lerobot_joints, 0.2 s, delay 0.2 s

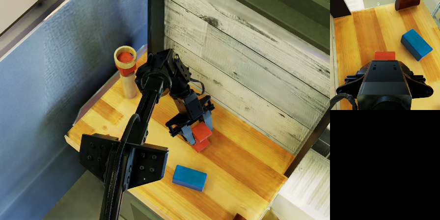R joints 27 59 -32 -28 91 138, 388 108 39, -15 -63 -76, -97 24 -1, 30. Camera 75 -68 843, 35 28 -89, 64 -77 0
{"j1.pos": 27.1, "j2.pos": 58.7, "j3.pos": -31.9, "j4.pos": -28.4, "j5.pos": 90.8, "j6.pos": 137.6, "grip.pos": 57}

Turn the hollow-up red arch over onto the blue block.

{"j1.pos": 23.2, "j2.pos": 46.7, "j3.pos": -22.1, "j4.pos": -19.7, "j5.pos": 86.3, "j6.pos": 127.6, "grip.pos": 0}
